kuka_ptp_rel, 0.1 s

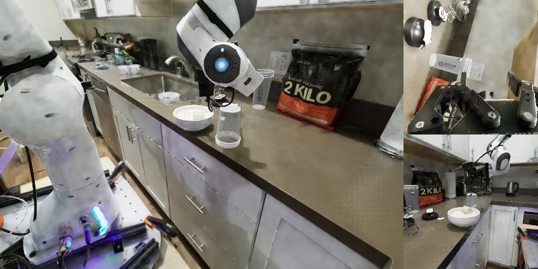R joints -16 -17 -6 -151 106 122 -54, 540 -25 251, 80 57 -19, 5 25 97, 68. Camera -10 -486 380, 56 66 -49, 76 -64 1

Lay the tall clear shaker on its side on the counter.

PTP_REL {A1 0.53, A2 1.32, A3 1.08, A4 1.96, A5 -0.24, A6 2.00, A7 -2.63}
GRIP(61.1)
